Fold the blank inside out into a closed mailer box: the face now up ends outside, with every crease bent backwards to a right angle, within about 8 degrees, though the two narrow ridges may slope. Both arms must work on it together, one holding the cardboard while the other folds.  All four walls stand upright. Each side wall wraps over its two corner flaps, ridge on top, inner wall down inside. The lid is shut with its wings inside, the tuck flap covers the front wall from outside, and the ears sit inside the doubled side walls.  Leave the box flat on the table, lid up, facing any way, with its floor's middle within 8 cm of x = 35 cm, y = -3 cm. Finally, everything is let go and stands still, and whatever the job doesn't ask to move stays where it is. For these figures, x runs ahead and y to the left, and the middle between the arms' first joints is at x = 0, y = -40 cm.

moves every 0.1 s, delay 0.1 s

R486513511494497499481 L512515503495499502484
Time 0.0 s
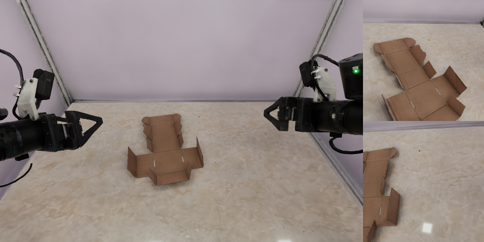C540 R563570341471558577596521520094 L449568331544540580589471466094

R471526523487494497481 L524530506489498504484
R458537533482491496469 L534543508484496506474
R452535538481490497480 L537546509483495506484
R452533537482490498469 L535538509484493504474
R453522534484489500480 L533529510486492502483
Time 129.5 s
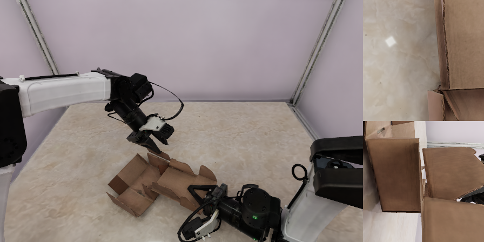C540 R509621321421512560489401505001 L486612352559579482448520417027

L448483492495499512484
L442484494496499514490
L441484495497500515483
L441483493498501515489
L457485493500502512500
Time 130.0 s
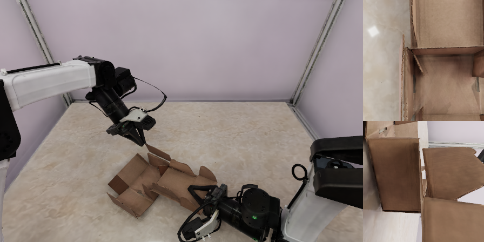C540 R509622321421512560489401505001 L470608352551583476450506414001

L473488492501503509500
L487489493503503506500
L493490494504503504500
L495490496504503504500
L495490496504502503500
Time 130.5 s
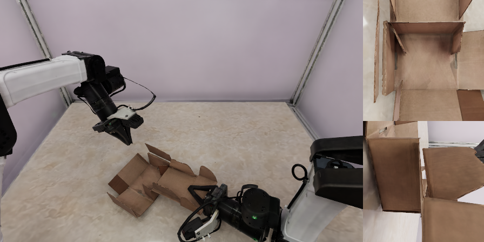C540 R509622321421512560489401505001 L462607351546585474449501414000

L497491497504502503500
L499494498503501502500
L500498498
hold
L501503501
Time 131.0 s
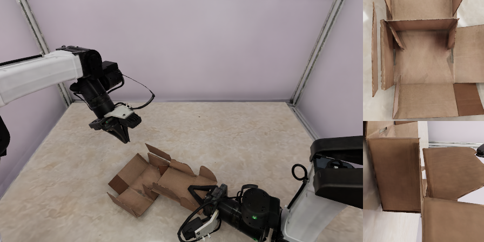C540 R509622321421512560489401505001 L461604350543587476448503415000

L501502501
L501502501
L501502501
L501502501
L501502501
L501502501
L501502501
L491517507499500499500
L481533514498500498500
L472548520498499498500
L466559524497499497500
L472564522498500497500
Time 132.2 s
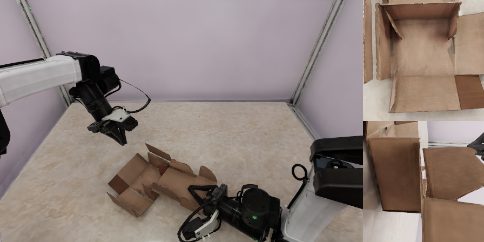C540 R509622321421512560489401505001 L456610353543587476448502414000

L480565518499501496500
L491566510500502496500
L499568504500502497500
L509549498501501497500
L517530494501501497500
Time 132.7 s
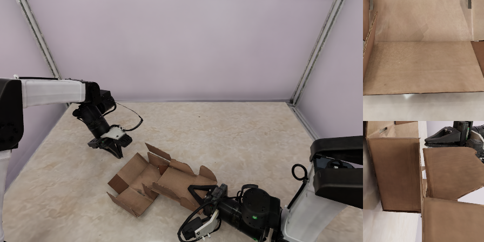C540 R509622321421512560489401505001 L449633357543586474449500414000

L524512490501500497500
L529503487501500497500
L525497486499499497500
L520488488499498497500
L517481491500497497500
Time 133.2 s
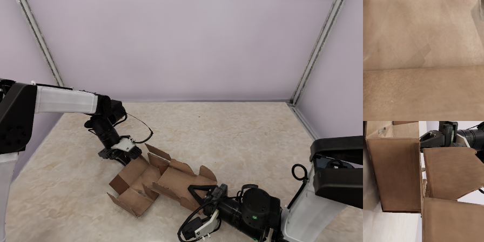C540 R509621321421512560489401505001 L456639353542587473446500416000

L516477491500497497500
L517478489500497497500
L518481487499498497500
L518483486498498497500
L517485486498498497500
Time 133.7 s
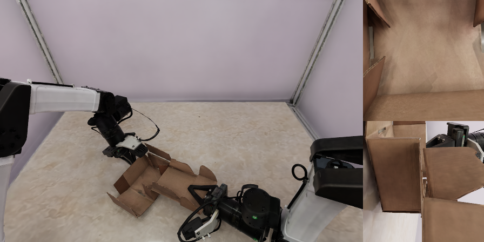C540 R509621321421512560489401505001 L462634351543587475446502416000

L513488488498497497500
L508489491498497497500
L505492493498497497500
L504493495498498497500
L488494497499499497500
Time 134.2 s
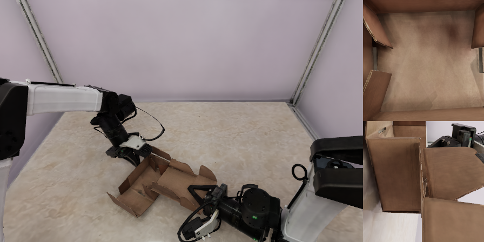C540 R509621321421512560489401505001 L465632349543587475447502415000

L472495499499499497500
L463496487505499493500
L459496475511499490500
L465495462517500486500
L476492465523502483500
